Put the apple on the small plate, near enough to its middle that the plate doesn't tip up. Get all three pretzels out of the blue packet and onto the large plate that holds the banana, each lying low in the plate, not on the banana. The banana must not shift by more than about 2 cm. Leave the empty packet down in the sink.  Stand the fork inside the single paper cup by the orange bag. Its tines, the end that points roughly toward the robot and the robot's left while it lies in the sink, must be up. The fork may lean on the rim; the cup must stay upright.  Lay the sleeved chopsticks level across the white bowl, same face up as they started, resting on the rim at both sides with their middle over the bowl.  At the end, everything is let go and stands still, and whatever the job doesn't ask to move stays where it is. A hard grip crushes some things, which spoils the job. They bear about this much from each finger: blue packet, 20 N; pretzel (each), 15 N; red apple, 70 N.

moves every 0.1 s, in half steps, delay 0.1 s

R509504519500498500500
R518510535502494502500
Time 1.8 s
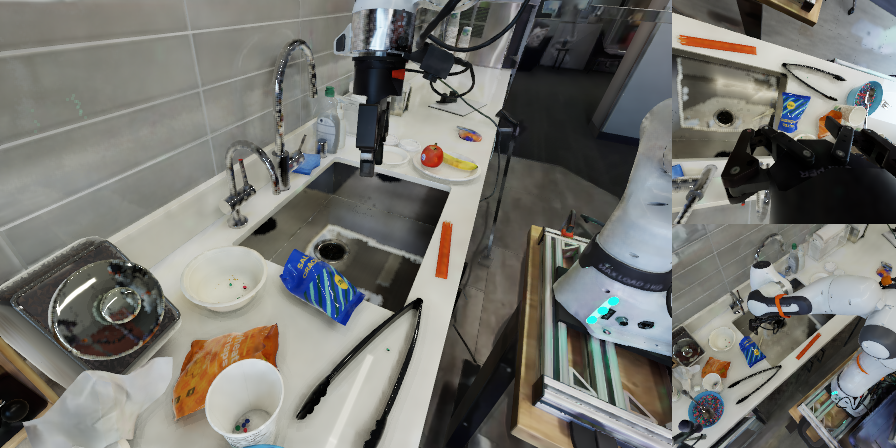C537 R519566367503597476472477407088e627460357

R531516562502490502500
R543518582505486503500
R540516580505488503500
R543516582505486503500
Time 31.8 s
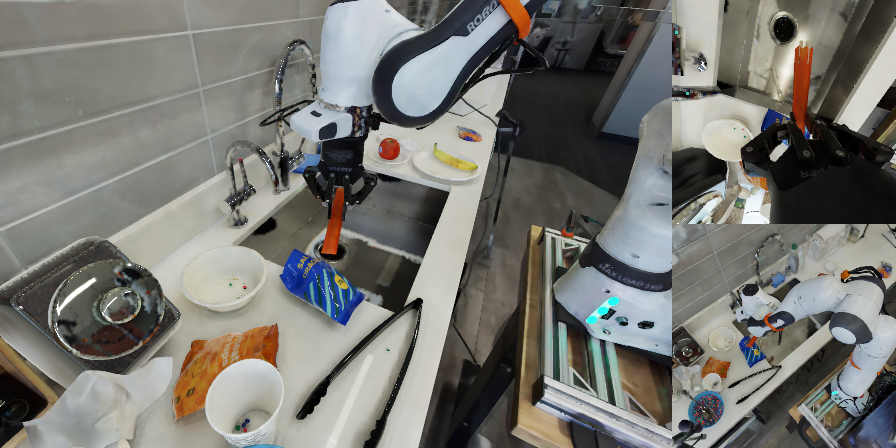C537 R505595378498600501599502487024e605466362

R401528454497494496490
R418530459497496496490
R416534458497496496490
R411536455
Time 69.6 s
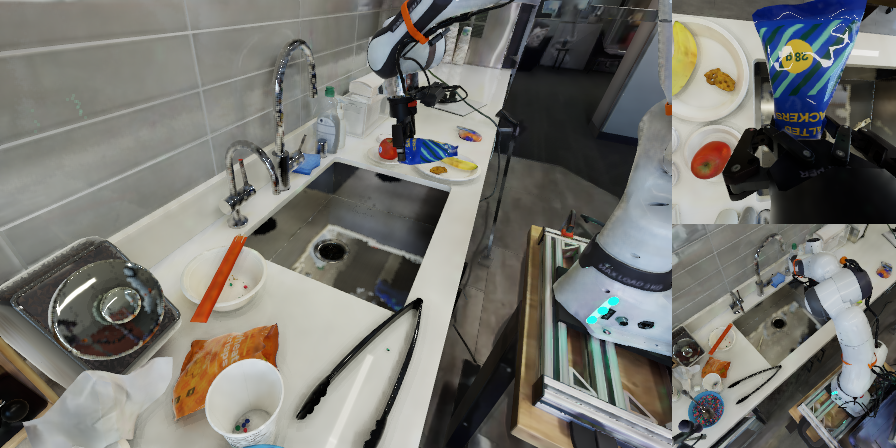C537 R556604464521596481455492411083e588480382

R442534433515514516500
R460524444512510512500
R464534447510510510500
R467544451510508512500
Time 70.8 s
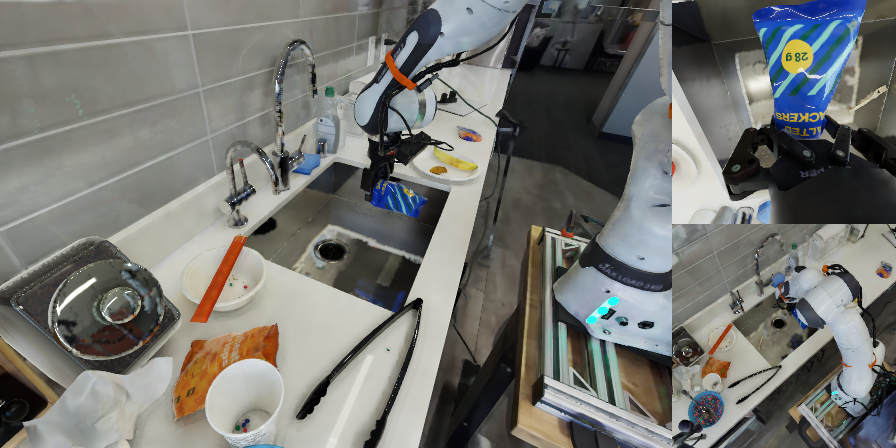C537 R536628447501600497444498417083e582483376

R515596505505494507500e471548542
R517580505505494503500
R517584505505494503500
R511588506505494505500
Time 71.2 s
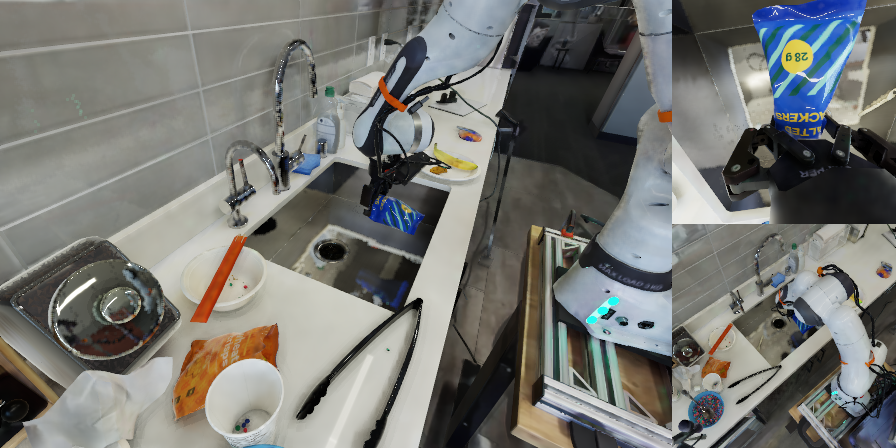C537 R537641447497600499443498418083e578490381

R507594507505494507500
R508578509505494503500
R508574511504494501500
R504568511504492501500
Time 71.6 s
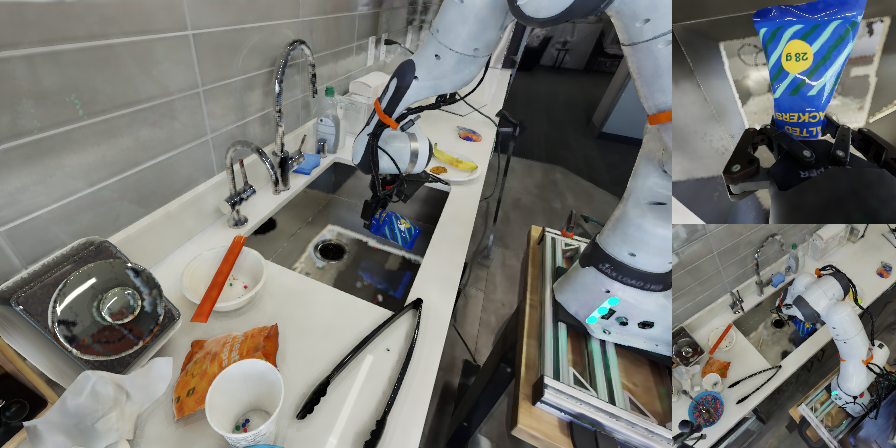C537 R538650446494600501443497418083e575495386

R502562510505492503500
R504558510505492503500
R506544509504494501500
R506538509502494500500
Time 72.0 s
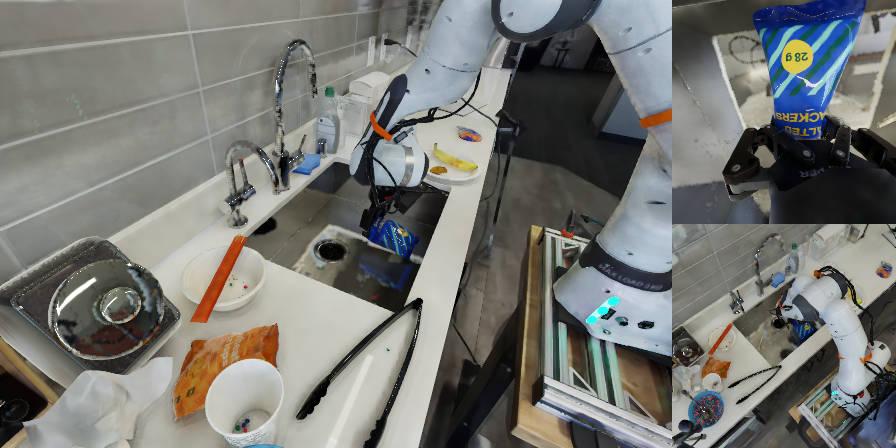C537 R537658446492600502443497418083e574500389

R506534509502494500500
R506532509502492500500
R507534507502492500500
R509534507504492497500
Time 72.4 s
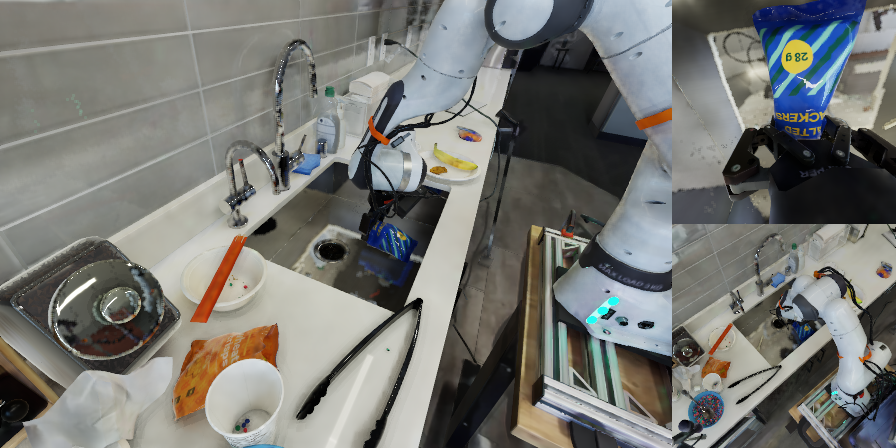C537 R537661446491600502443496418083e573503392

R509534507504494497500
R509532507504494497500e494526513
R507526507502494498500
R509520507502494498500
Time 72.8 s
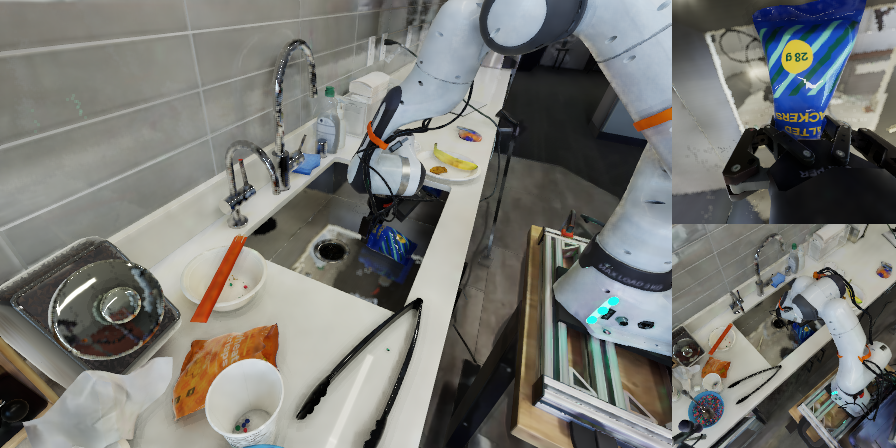C537 R537664446491600502443497418083e573505393

R510516508502492498500
R509514507502492498500
R509514505502492498500
R509512505502492498500
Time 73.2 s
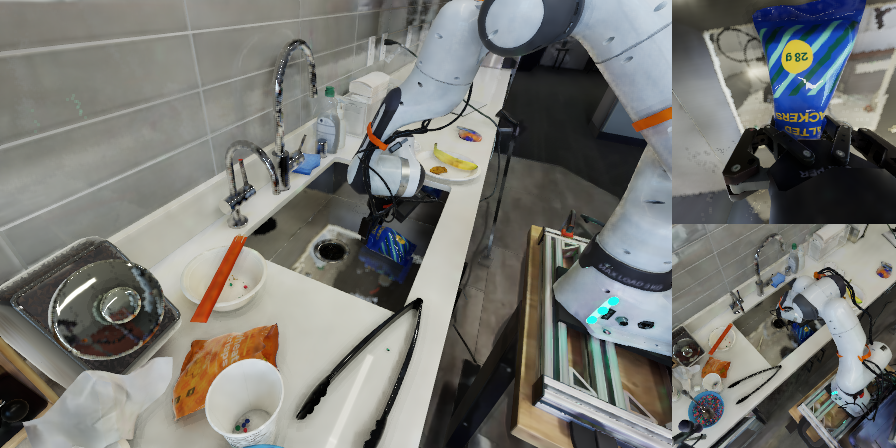C537 R537665447491600502443496418083e573506394

R507510503502494498500
R505504503
hold
hold
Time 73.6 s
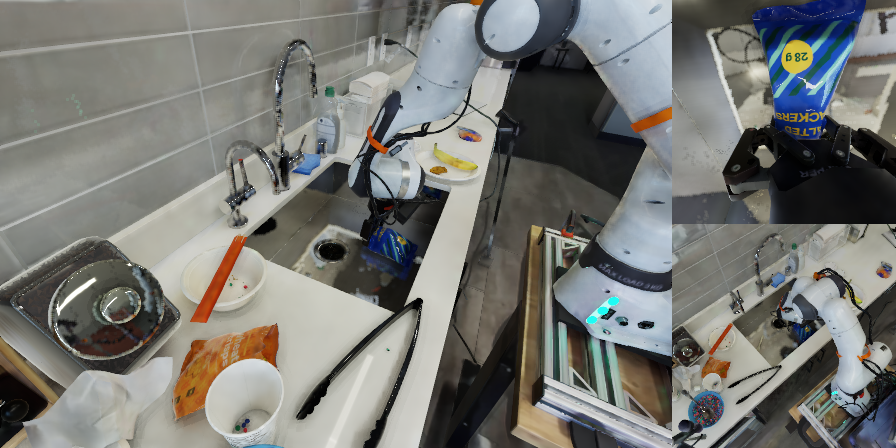C537 R538666447492600502445498416083e573507394

hold
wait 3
R502498500500500500505
R502498500500500500505
hold
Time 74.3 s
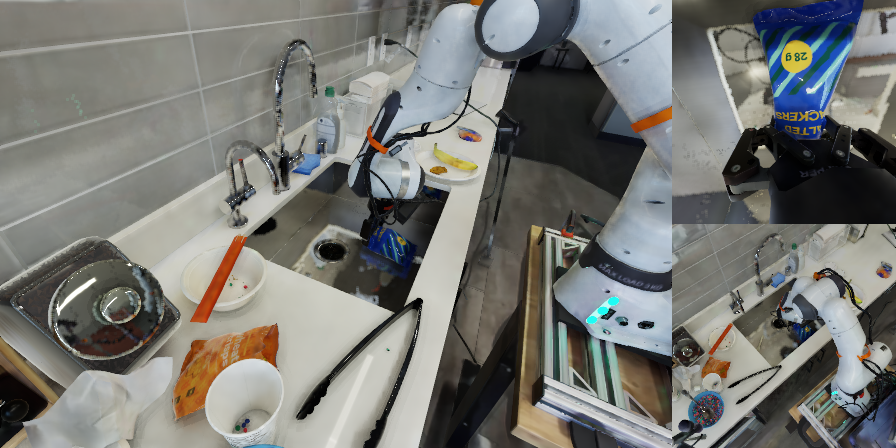C537 R538666447492600502446498416086e573507394

hold
hold
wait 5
R504472497
R506448497
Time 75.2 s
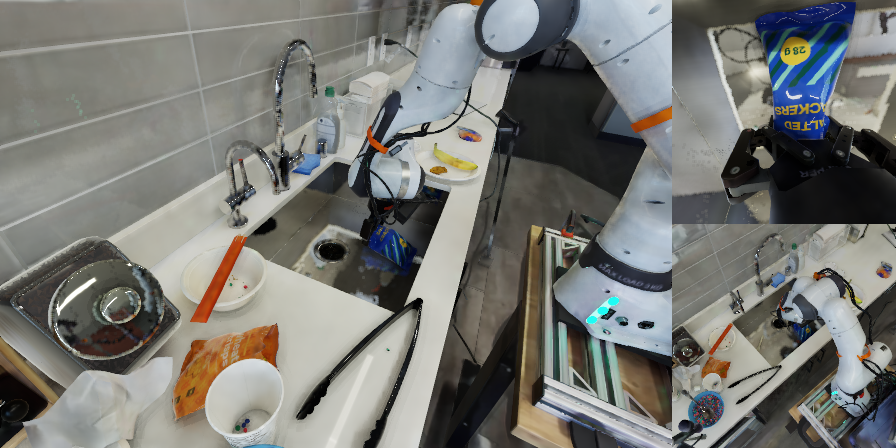C537 R538666448492600503446498416088e573507394

R509408494
R512374488
R497366462493514497500
R483370438489526496500
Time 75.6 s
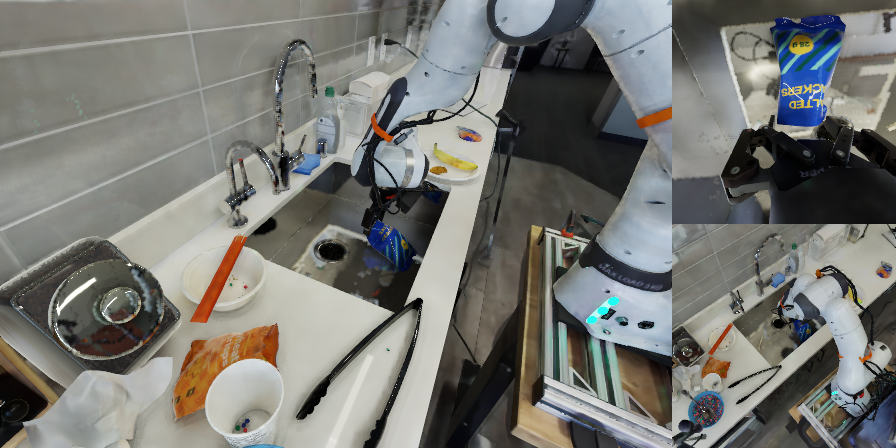C537 R538653451492600505446500416088e575499389

R463412417485540495460
R451454407484548493460
R448488410484552491460
R447506418484554491462
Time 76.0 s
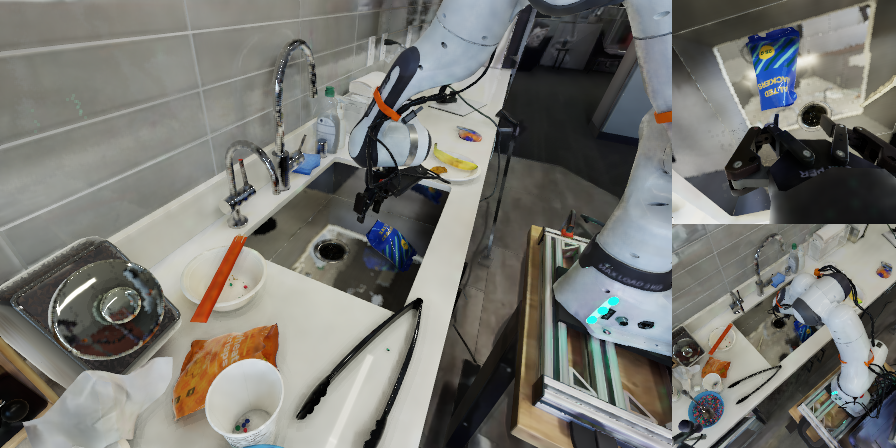C537 R531642442493600501432496426070e576491379

R445512426486554490471
R438514436486556490481
R433518441486556488491
R427520442486556488500
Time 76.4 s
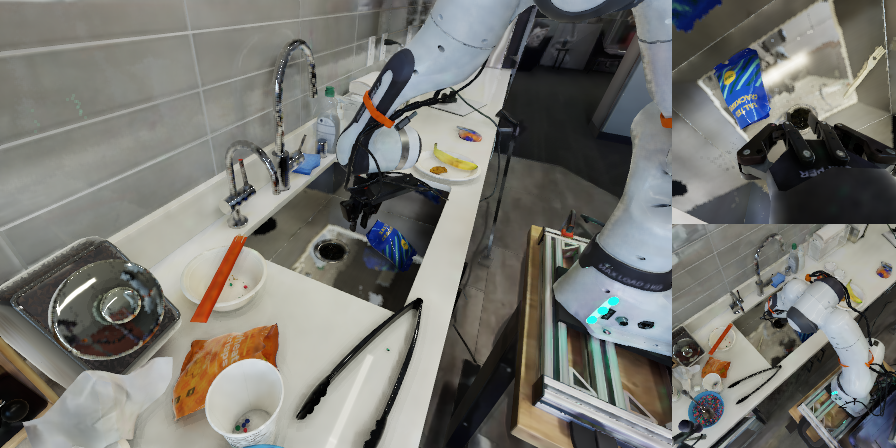C537 R523643430495600496416494447036e573491372

R425524440488554490500
R423528440488552490500
R437526450490542492500
R437536452491534493500
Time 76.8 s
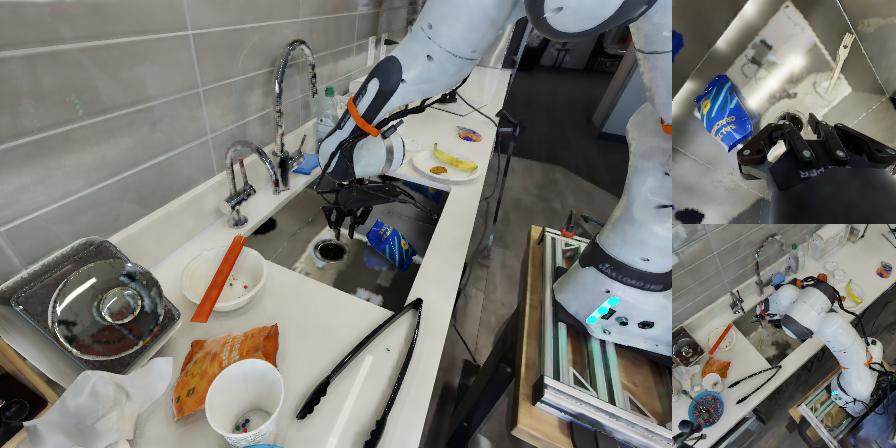C537 R513644421497600492405495469037e570495367

R437544450491530493500
R431550443491528493500
R443544451493522495500
R443552451495516495500
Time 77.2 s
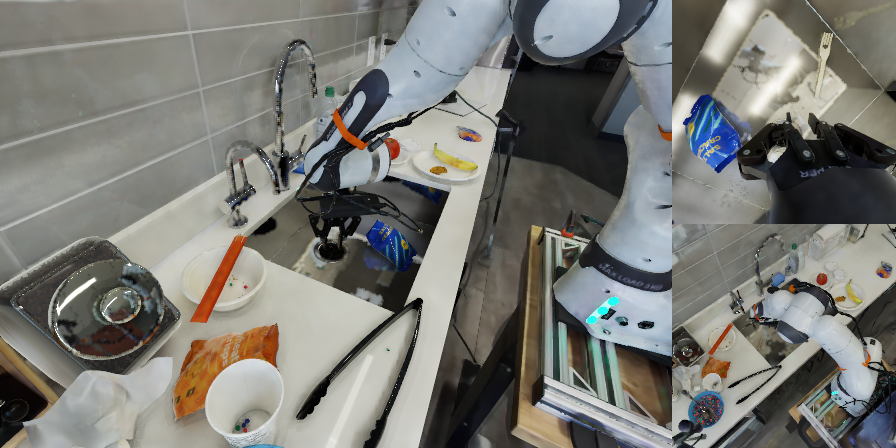C537 R506648414498599489402496482037e566500364

R447554452495512497500
R447554454495508497500e472556493
R452552458495508497500
R462542470496506499500
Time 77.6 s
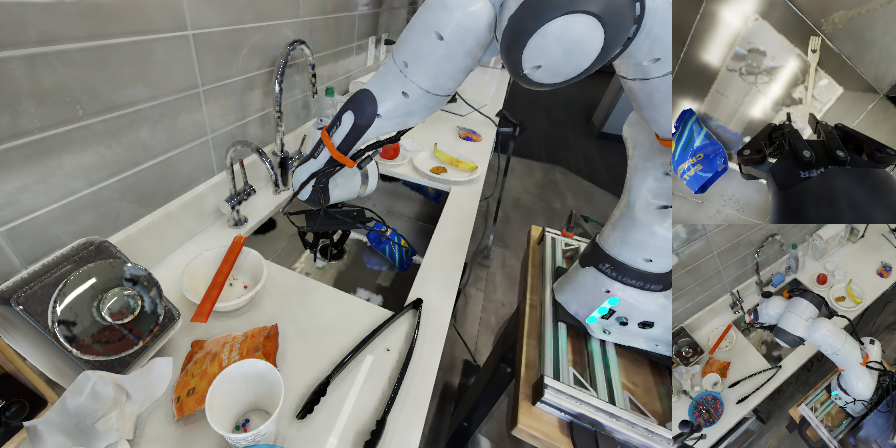C537 R499655408498599489401497486037e562506362

R468536477498506498500
R470530481498506498500
R471528483498506498500
R472526480498506498500
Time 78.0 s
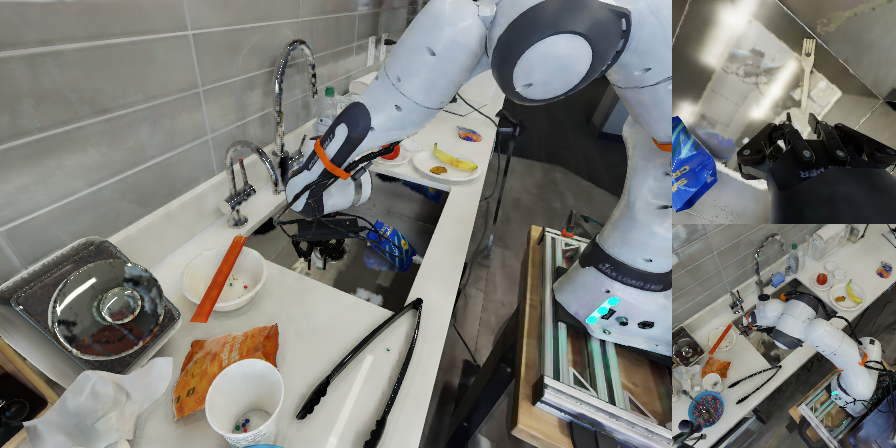C537 R496658406498599488401497486037e561510361

R474526480498506498500
R476526480
R478526479
R481524483
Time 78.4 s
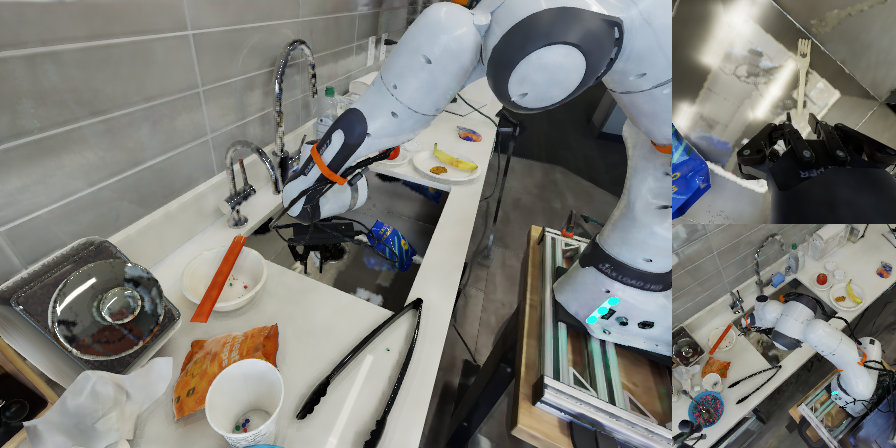C537 R494660404498599488401497486037e560512361

R483520485
R486516488
R488514488
R490512488
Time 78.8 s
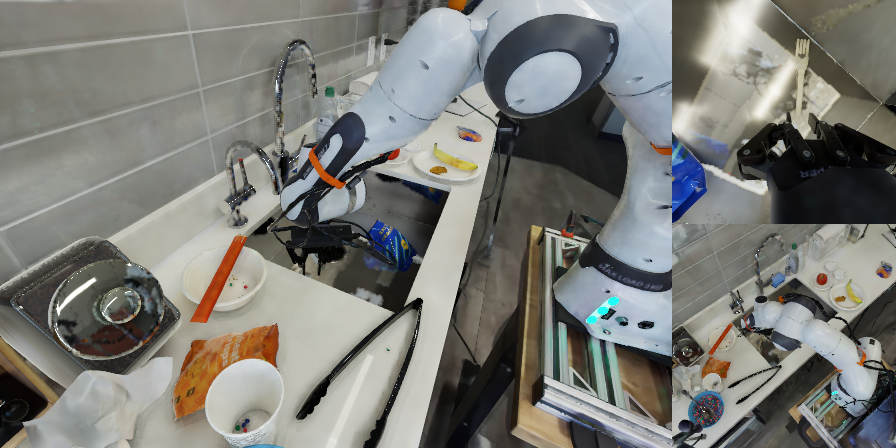C537 R493661404498599488401497486037e559513361

R490512488
R492512489
R494508491
R497504494
